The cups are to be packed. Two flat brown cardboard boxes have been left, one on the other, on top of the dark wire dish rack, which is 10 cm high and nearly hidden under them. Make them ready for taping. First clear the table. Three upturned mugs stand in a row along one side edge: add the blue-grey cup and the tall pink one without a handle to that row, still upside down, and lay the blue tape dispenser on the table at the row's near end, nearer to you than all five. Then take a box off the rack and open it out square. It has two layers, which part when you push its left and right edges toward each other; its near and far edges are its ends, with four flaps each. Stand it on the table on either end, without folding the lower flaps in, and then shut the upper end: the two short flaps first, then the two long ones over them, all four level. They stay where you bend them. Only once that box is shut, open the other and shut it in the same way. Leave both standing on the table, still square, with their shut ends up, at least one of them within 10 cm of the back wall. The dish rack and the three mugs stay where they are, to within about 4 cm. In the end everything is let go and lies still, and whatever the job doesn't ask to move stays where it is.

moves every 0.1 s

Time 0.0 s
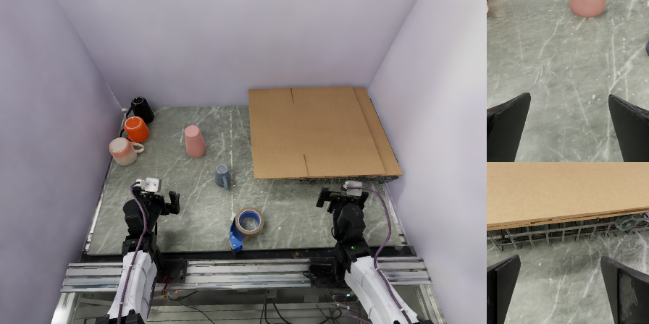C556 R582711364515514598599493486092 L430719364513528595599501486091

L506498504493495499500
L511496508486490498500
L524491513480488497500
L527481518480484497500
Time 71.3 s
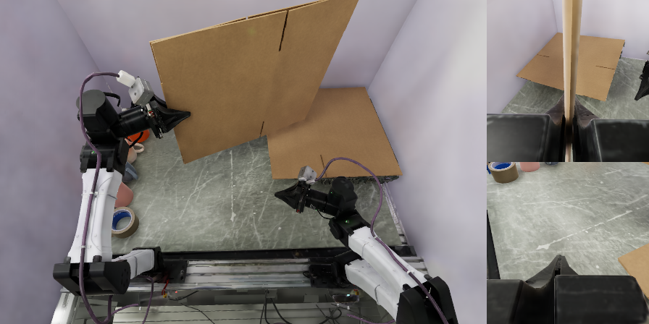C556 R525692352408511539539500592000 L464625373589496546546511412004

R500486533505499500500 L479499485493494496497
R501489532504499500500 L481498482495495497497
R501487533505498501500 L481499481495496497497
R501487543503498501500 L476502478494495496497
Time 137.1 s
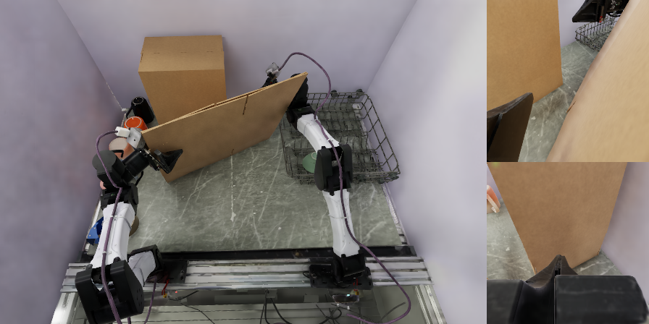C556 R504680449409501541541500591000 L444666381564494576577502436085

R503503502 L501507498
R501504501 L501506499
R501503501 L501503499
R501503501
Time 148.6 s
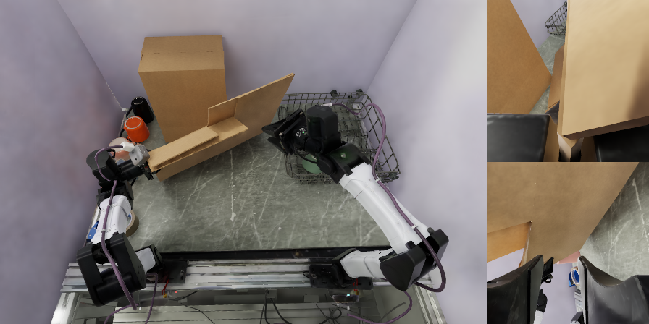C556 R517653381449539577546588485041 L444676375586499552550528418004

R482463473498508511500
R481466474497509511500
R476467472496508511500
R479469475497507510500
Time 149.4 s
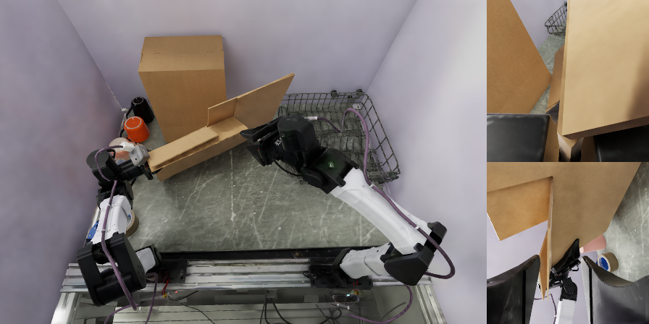C556 R502646369451541577532591473048 L444676375586499552550528418004

R491483494499507507500
R494481494500506507500
R494480494500505506500
R494481495500504505500
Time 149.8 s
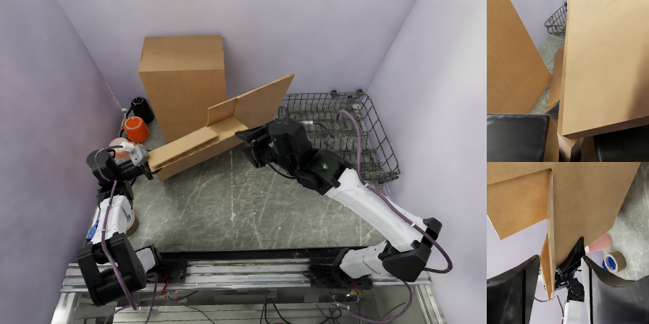C556 R499646368452541578528591469048 L444676375586499552550528418004

R494482495500504505500
R494483494500504505500
R497484494501503504500
R500483496501503503500
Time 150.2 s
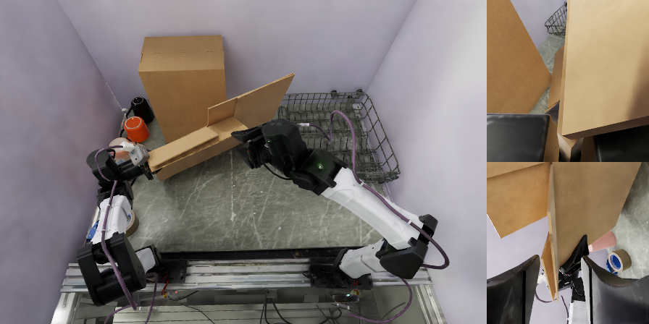C556 R496646367453541578525591467048 L444676375586499552550528418004

R502483497502502503500
R502483497502502503500
R502484496502501503500
R502484496502501502500
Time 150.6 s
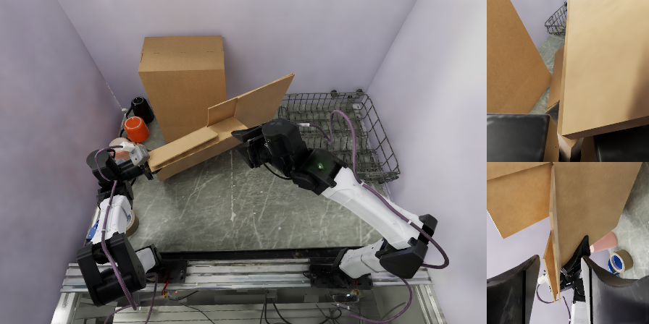C556 R497645367453541578524591467048 L444676375586499552550528418004

R502485496502501502500
R502489497
R501496498
hold
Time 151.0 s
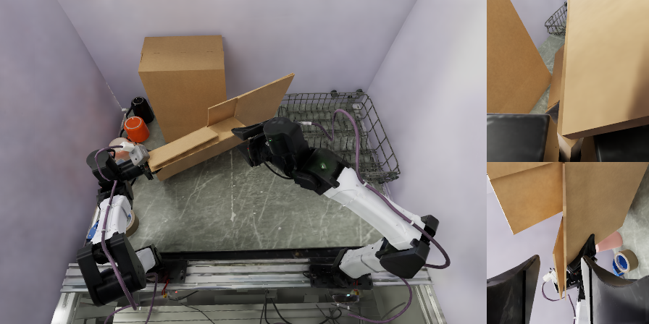C556 R497642367454539579523592468048 L444676375586499552550528418004

hold
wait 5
R493502510501499501500
R486505520502498502500
R482509528502499502500
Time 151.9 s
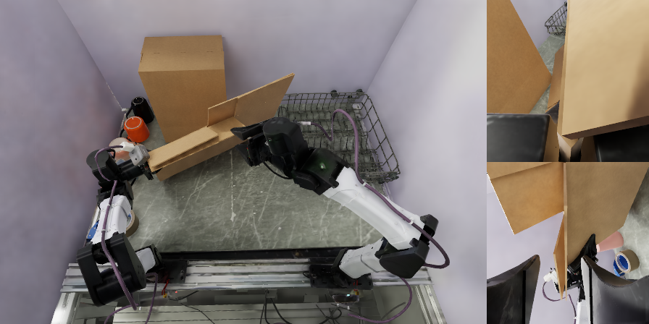C556 R496641367453539579522592468048 L444676375586499552550528418004

R479514532
R483515530
R486511525501498500487
R489506521501498501487
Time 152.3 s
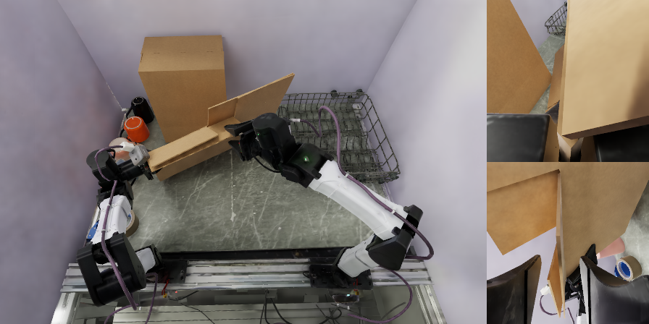C556 R491647375454540579522592467041 L444676375586499552550528418004

R490504519502498501490
R491504517
R492503515
R493504515501499500493
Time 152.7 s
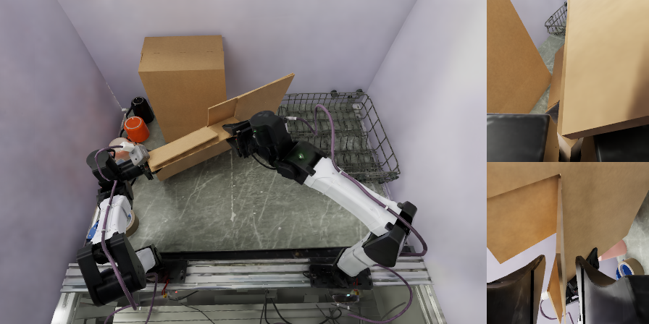C556 R489648377453539579521592467035 L444676375586499552550528418004

R494505515501499499493
R494506516501499499495
R496505513
R497503511
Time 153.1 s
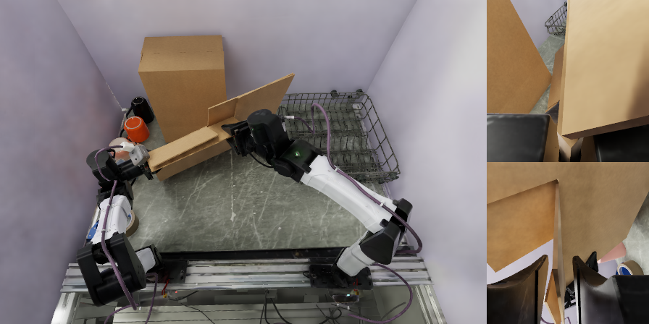C556 R488649379454540579522592467030 L444676375586499552550528418004

R497501509
R497501509
R498501509501499500470
R498501508501499500470
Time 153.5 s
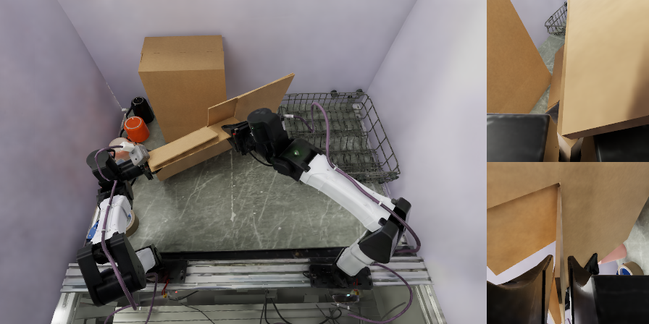C556 R488649381453539579522592467011 L444676375585499552550528418004

R498501505500499500481
R499500501
hold
hold
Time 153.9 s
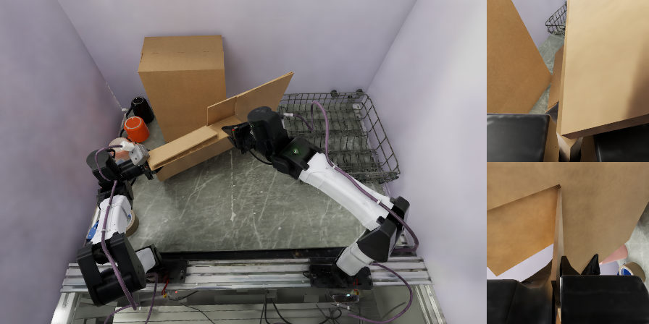C556 R488649382453539579522592468003 L443676375585499552550527418004

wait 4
L500500500501501500540
L500500499501501500540
L500500499500500500537
R501494500 L500505499496500498506
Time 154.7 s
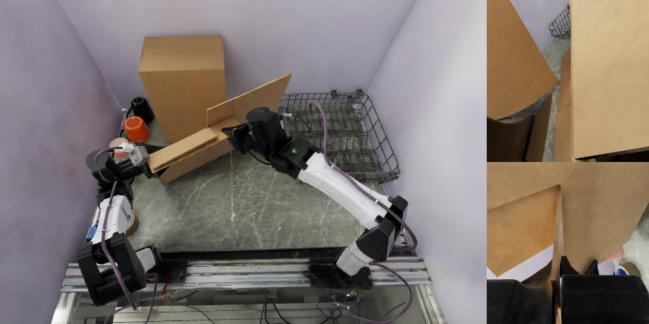C556 R487651382453541578524591467003 L443675376586498552549533420044

R501494500 L500506499494500498500
R501494500 L500506499494500498500
R501494500 L500506499495500498500
R501495500 L500504499496500498500
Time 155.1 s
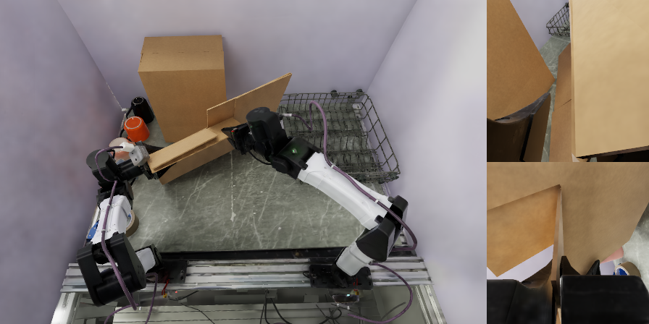C556 R487651382453541578524591467003 L444676375586499552550530419045

R504494501
R507494503500500501497 L500501500497500498500
R511492505 L500501500496500498500
R514490506500499502497 L500501500496500497500
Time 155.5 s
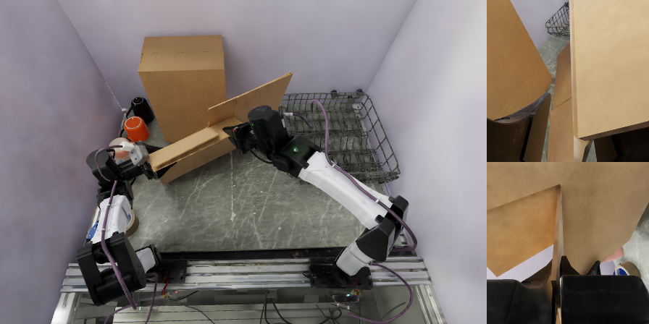C556 R489651383453541578524591466003 L444676375586499552550528418045

R515487507499499502497 L500501500495500497500
R514485506 L500501500495500497500
R511480505499500503497 L500502499494500496500
R507477505499500504497 L500502499493500496500
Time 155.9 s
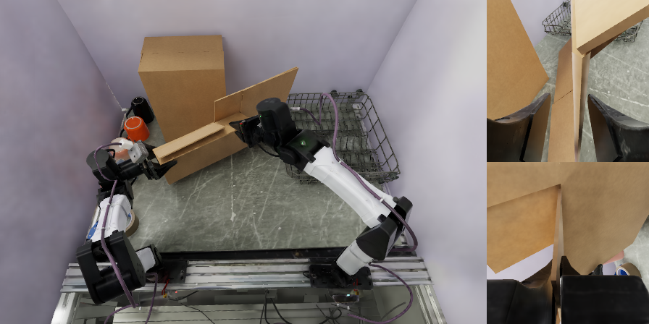C556 R493648385453542578523591465003 L444677375586499552551521416045

R501476504499499504497 L500504500492500496500
R498479506499499503497 L501505500493500496500
R496485506 L501505500493500496500
R496492504 L500503500495500497500
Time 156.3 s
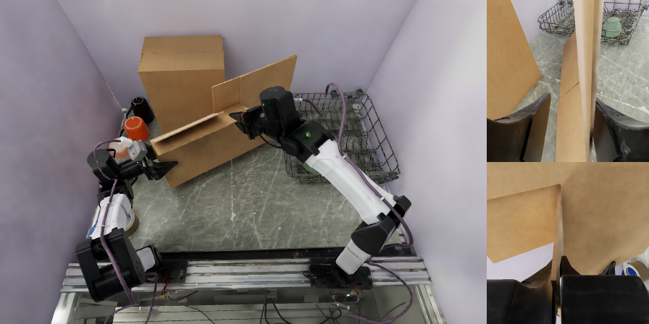C556 R493641387452541577522591465003 L444678375586499551551513415045

R497494503 L500503500497500498500
R498494503 L500503500498500499500
R498491505 L500504500498500499500
R498489506501501503497 L500505500498500498500
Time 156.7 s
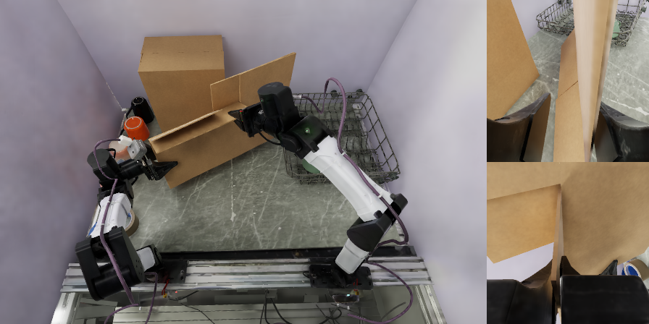C556 R493640387452542577523591464003 L444678375586499551551510415045

R498492505 L500504500
R498493504 L500504499498500499500
R498492505 L500502499499500499500
R498492505
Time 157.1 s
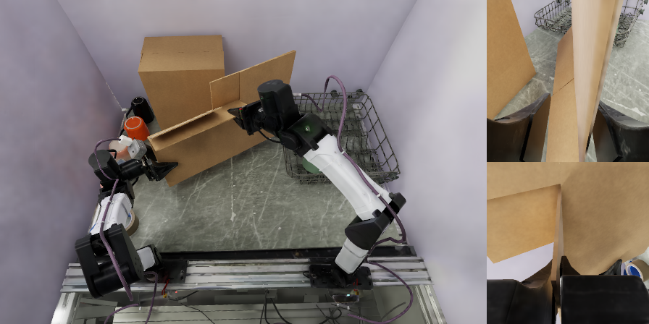C556 R492638388452542577522591464003 L444680376586499551551506414045

R499494504
R499496503
R500497503
R500496503
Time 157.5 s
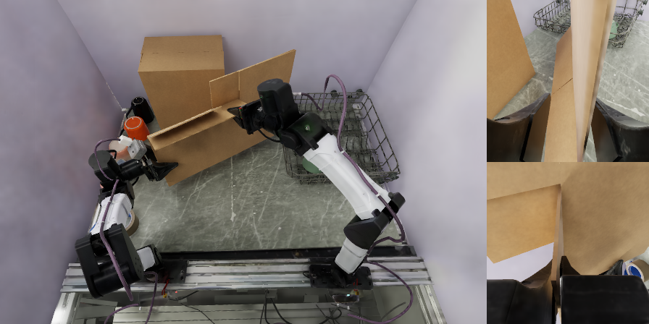C556 R492638388452542577522591464003 L444680375586499551551506414045

R499496503
R499496503
R499496503
R499496503
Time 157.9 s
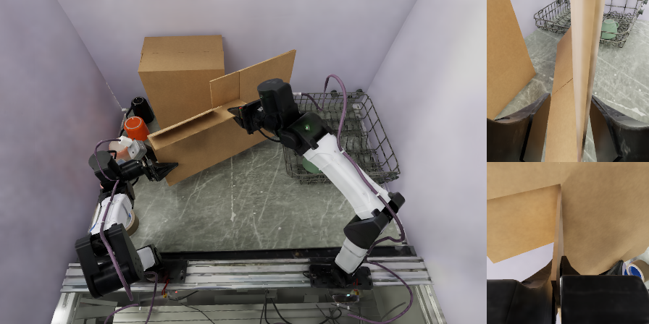C556 R492638389452542577522591464003 L444680375586499551551507414045

R499496502
R499495501
R499495501
R499496500
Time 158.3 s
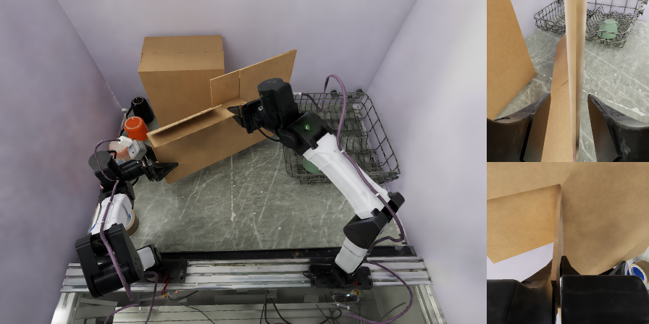C556 R492637389452541577520591464003 L444680375586499551551507414045

R499498500
hold
hold
hold
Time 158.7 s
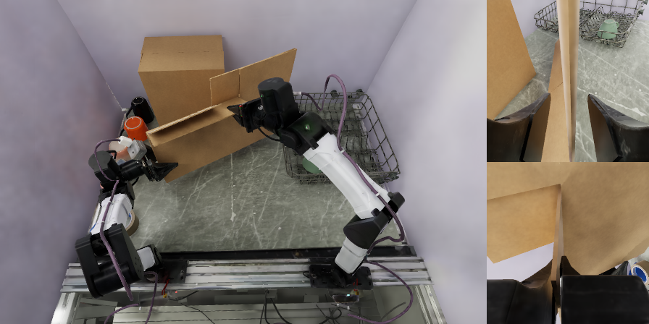C556 R492636389452540578520592465003 L444680375586499551551507414045

hold
hold
L500500499498500499485
L500500498497500499485
L500500498497500499460
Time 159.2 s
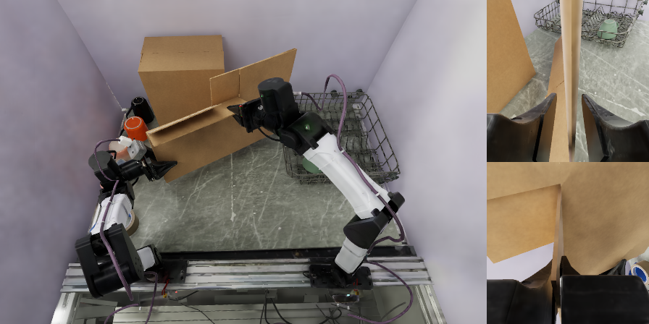C556 R492636389452540578520592465003 L444680375586499551551505414026

L500500498498500499469
L500498499499500500480
L501497498
L501497498
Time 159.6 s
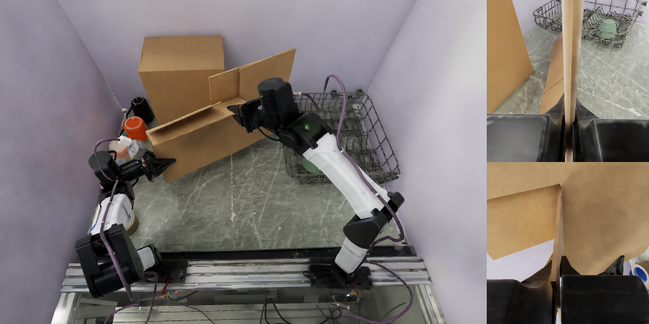C556 R492637389452540578519591464003 L444680375586500552552502414004

L500497499
L500497500
L500497501
L500497501
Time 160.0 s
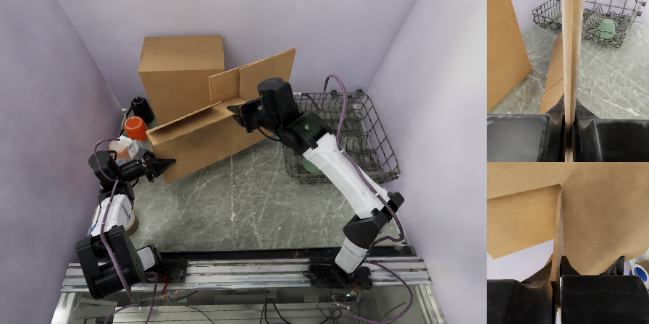C556 R492637389452541578519591464003 L444680375586500552552502414004

L500497501
L500497501
L500497500
L500497500
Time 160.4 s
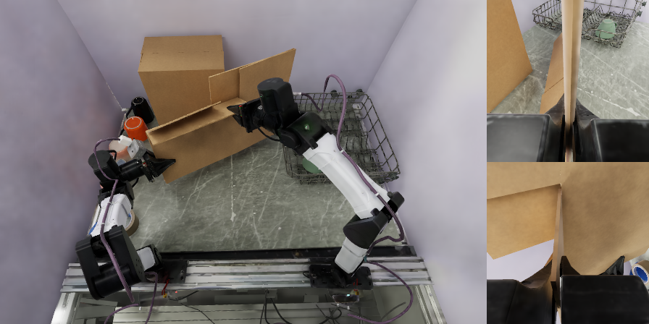C556 R492637389452540578519591464003 L444680375586500552552502414004

L500498500
L500498500
L500498500
L500498500
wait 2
R501501499500499499527
R501501499499499499527
R501501499499500499524
R503505498497501499500
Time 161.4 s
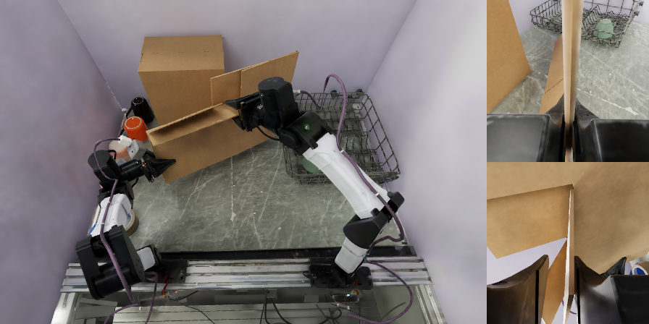C556 R491635389450538578520592468029 L444680374586500550550502414004

R503505499496502499500 L499499502
R503505499496502499500 L499499502
R503505499497502499500 L499499502
R500491503500502501516 L499499502
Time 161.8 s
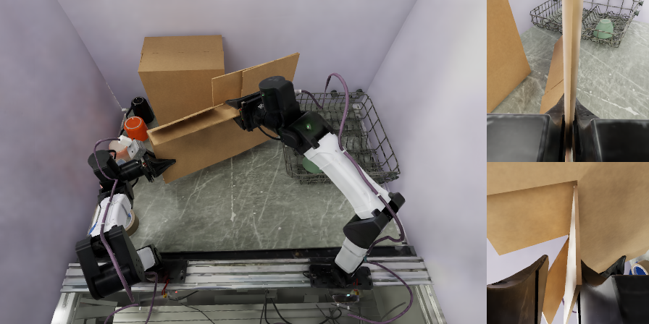C556 R492635389450539578520592467031 L444680374586500550550502414004

R498476508504502502516 L499499502
R497461509511502507520 L499499502
R495460511516502509509
R494469512519502510508
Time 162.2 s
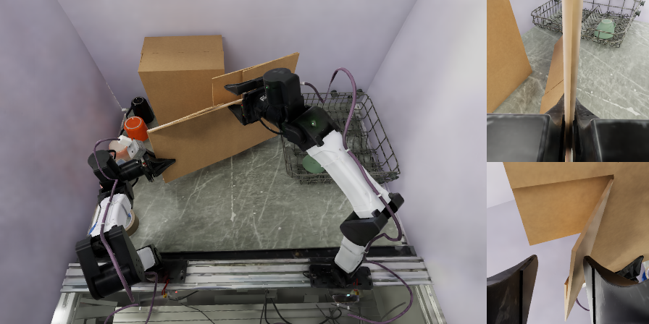C556 R492625390449530581514595474053 L444680375586500551551503414004

R494467512522501512500
R495467512524501513500
R495465513525501514500
R494470514523501513500
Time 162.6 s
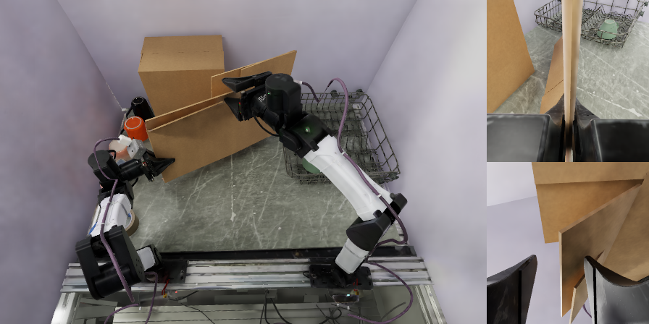C556 R489621393447513584506599489055 L443680375585500552552503415004

R495475514520501512500
R496480512517501510500
R498484510514501508500
R498487509512501506500
